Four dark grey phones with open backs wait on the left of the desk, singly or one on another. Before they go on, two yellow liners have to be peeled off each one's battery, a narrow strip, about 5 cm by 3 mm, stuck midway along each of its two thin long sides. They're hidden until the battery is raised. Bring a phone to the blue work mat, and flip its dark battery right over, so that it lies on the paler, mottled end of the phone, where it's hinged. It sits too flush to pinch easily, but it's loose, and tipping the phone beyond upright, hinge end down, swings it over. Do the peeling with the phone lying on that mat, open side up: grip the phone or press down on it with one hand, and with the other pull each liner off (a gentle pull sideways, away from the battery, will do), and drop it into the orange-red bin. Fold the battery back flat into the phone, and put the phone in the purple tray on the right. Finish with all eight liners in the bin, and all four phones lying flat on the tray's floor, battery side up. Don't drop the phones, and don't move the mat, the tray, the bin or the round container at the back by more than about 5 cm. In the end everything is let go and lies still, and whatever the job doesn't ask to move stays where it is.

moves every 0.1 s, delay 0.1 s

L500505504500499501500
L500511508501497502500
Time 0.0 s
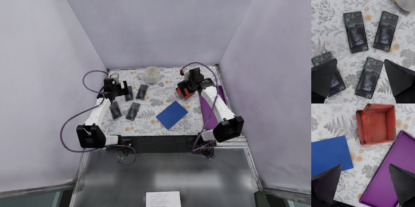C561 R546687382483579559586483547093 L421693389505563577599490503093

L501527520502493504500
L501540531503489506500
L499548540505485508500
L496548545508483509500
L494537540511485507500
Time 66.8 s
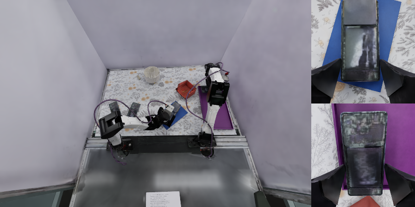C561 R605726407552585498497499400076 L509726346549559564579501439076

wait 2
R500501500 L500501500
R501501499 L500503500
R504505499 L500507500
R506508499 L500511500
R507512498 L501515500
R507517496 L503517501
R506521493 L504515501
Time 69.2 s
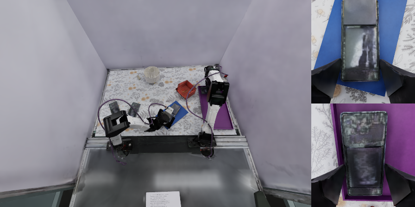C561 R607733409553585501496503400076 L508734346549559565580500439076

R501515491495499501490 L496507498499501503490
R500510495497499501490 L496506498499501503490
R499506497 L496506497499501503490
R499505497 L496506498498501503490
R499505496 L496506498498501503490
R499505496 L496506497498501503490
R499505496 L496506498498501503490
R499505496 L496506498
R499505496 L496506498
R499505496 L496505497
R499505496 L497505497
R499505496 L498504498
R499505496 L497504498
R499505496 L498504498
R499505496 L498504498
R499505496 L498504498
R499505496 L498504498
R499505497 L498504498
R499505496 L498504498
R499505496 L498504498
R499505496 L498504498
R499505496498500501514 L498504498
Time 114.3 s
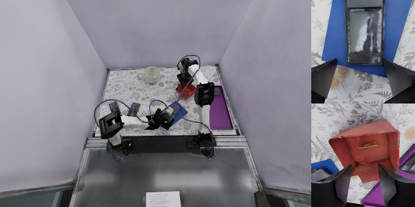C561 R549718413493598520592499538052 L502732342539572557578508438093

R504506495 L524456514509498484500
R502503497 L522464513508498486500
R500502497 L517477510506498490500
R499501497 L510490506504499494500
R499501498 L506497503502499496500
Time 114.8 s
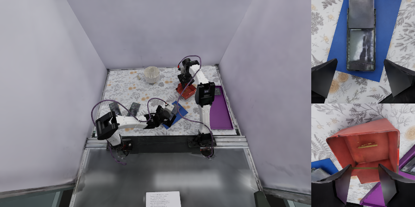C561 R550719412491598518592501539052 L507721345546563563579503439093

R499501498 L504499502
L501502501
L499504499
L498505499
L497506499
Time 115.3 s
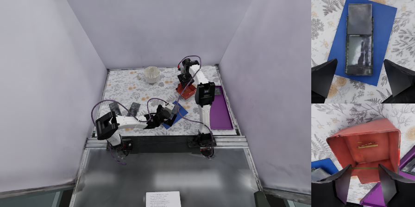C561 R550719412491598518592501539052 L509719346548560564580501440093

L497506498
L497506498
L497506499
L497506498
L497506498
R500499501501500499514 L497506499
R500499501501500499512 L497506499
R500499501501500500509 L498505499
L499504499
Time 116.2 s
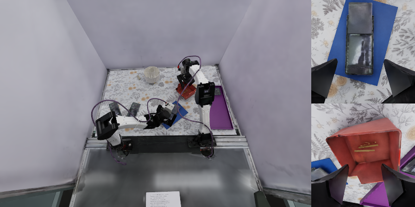C561 R550719412491598517592501539064 L508720346548560564580501440093

L499502499
hold
hold
hold
hold
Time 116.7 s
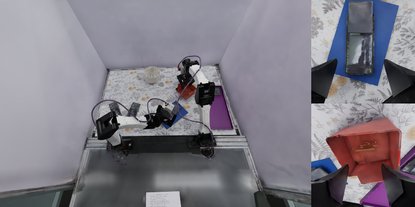C561 R550720412491598517592501539064 L508720346547560564580501440093

hold
hold
R500498500
R500498500
R500497501
R500496502
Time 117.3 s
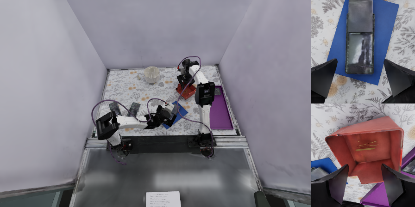C561 R550720411492598516592502539064 L508721345547561564580502440093

R500495502
R500495502
R500496502
R500496502
R500496501
R500496501
R499493501 L494498501
R500492501 L487497503500499500500
R499486500 L468493506501496500500
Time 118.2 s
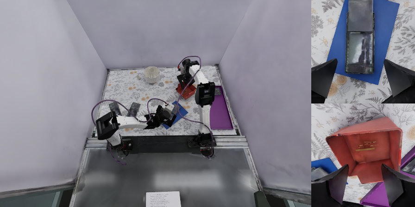C561 R550720411491598517592501539064 L507722345547562563580502439093

R499478499500502499500 L454485509502494498500
R494475490502508499500 L435479515502491498500
R491477480503514499500 L426477517502489498500
R483485464505525499530 L421482516502490499500
R475489458509533498530 L419489514501491501500
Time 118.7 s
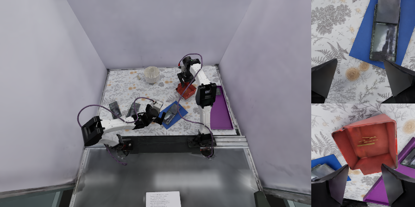C561 R549712409493597521594500533068 L486717349541560569586499449093

R469494457513539498521 L418498512501493503500
R467498461516543498500 L418503511500494504500
R466506460516544499500 L420509509499495504500
R466513457515544499500 L422512509499497504500
R464519451514542499500 L433515506499500504500
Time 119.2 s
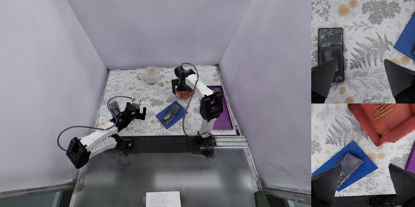C561 R536708386506594533600495496093 L451715355528558577594498467093

R462521447513541498500 L445518504499503503500
R463522445513539498500 L469520501499507503500
R466523445513539497500 L485521501500509502500
R477526451510536496500 L500515502502510501500
R486528459509532495500 L505509505504508500500
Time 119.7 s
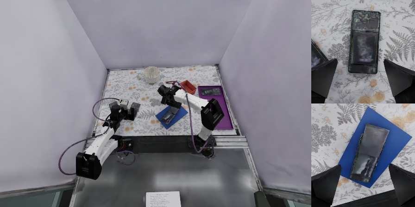C561 R515713363517589542592500461093 L430724356521562575596499474093

R500534476506526494500 L504499508506505500500
R509540487504519492500 L503494510506504500500
R514537495502513492500 L502492510506503500500
R511531501502508493500 L502492509505503500500
R508523503502505494500 L501493508505502500500
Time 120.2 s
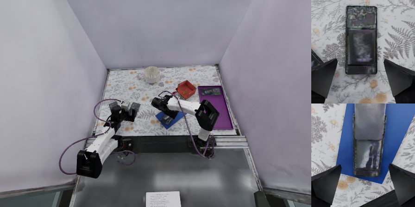C561 R512722353527587541581503441093 L431727356525562574595498469093

R507518503502503494500 L501493507504502500500
R509516502501502493500 L501494506503501501500
R510514501501502492500 L501496504
R510513500500502492500 L501497502
R511513500500502492500 L500497502
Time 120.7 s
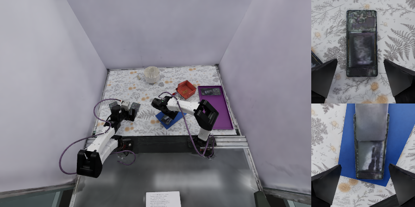C561 R511724354526587542579506439093 L431726357526560576595499468093

R511513500500501492500 L500497502
R510512499499501492500 L500497501
R507507499499500494500 L500498501
R504502499500500497500 L499498501
R503498499 L499498501
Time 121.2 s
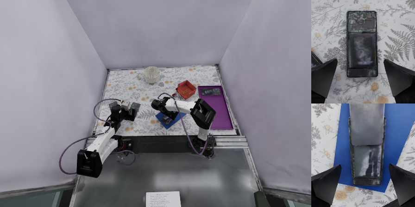C561 R513728354532585541579500438093 L431726357526560576595500468093

R502497499 L500498501
R501498499 L500498501
R501498499 L500498501
R500498499 L500498501
R499498500 L501498501
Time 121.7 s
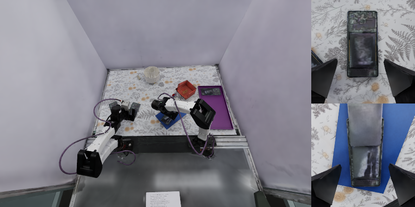C561 R514728354533585541579499438093 L431726357525560576595500468093

R499498500 L501498501
R499498500 L501498501
R499498500 L500498501
R499498500
hold
hold
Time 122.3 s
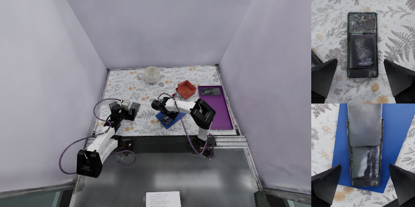C561 R514727354533585541579499438093 L431725358525559576595500468093

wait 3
R499503499 L500503499
R499505499 L501505498
R499510498 L501511497
R499516498 L501518496
R498518498500501500500 L502524495
R497519499 L502531493499499500500
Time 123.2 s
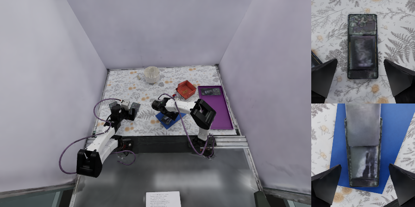C561 R514729353533585541579499439093 L431726358526559577595501468093

R496517500 L501528494
R497517501 L500522497
R497515501 L500515499
R497515502 L500512499
R498515501 L500511497
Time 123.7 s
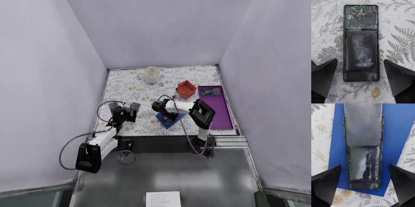C561 R514731353533585541579500438093 L432732358525559576595501468093

R499516501 L500511495
R499515501 L499511493
R499514501 L499512492
R499512502 L499512492
R500512501 L499512492
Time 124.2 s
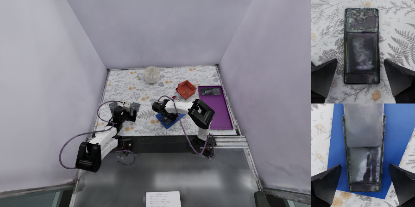C561 R514733353532585542579500438093 L432732359525558578595501469093

R500511501 L499510493
R500511501 L500505496
R500510501 L500502499
R500510501
R500508501
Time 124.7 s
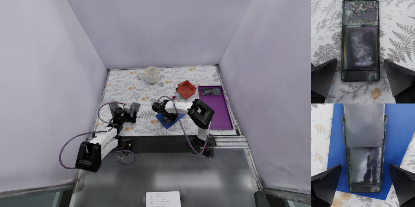C561 R514734353533585541579500438093 L432735357525559577595500469093

R500505501
hold
hold
hold
hold
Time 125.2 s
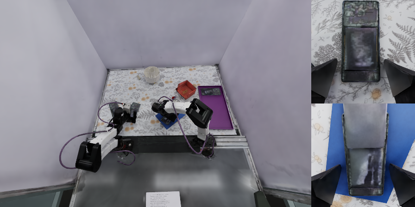C561 R513736353533585541579500438093 L432735357525559577595500469093

hold
R501500499500500500465 L500500499500500500465
R501500499500500500465 L500500499500500500465
R501500499500500500476 L500500499500500500475
R500500500500500501483 L500500500500500500483
R500500500500500501483 L500500500499500500483
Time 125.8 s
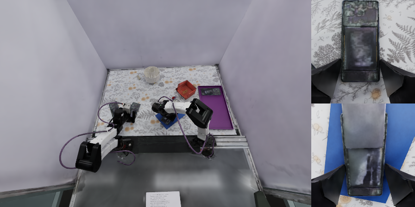C561 R514736353533585541578499438076 L432735357525559577595500469076

R500500500500500501483 L500500500500500500483
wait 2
R499497500 L500498500
R499495500 L500496500
R499488500 L500489500
R499481500 L500482500
R500470501 L502472501498500499490
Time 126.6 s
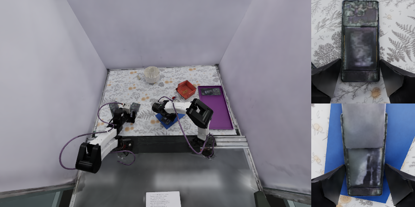C561 R514736353533585541578500438076 L432735356525559576595500469076

R500459502501500500490 L504463505497500498490
R501441510507499502490 L513453508492498493490
R504429516512499503490 L520448508488497488490
R512417524518499503490 L531449505479496482490
R518408531523498502490 L538453501472496477490
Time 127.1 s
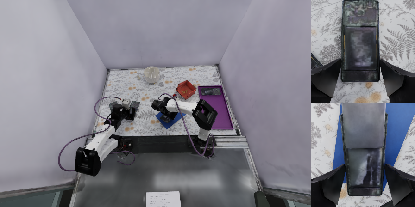C561 R513724353530585544578505438076 L434723357526566571596493472076

R524404537528498501490 L543458497466495473490
R527403540531498500490 L546461493464495471490
R529403542534497500490 L547464490463495470490
R530403544537497500490 L547465488462495469490
R530404545540498501490 L547467487462495469490
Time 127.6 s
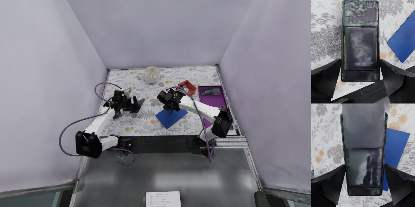C561 R520695363523571567579527444076 L447710359541580545591459490076

R528404546542498503490 L547466487461495468490
R528412543541499503490 L547467487462495468490
R526417541541499503490 L547466488461495467490
R523421539541499504490 L546467488462495467490
R521421536541499505490 L545467488461494466490
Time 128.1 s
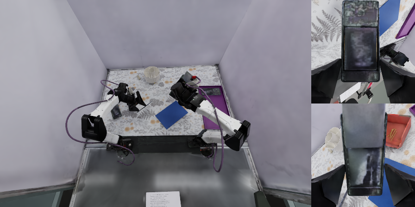C561 R531671376517539590579550464076 L461706357562577513574437523076

R521420533542498507490 L544468489462494466490
R519419530543497509490 L544467489462494465490
R518421526544495510490 L539468492467496468490
R518421522546493510490 L533472492471497470490
R517423518547492510490 L523476493479498477490
